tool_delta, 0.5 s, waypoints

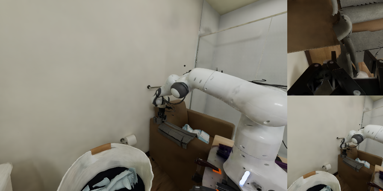R 216 531 1007, 3 100 -5, 43 -6 -90, 52. Camera 446, 0 22 98, 100 -1 0

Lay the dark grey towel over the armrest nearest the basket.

R508519384500500497499
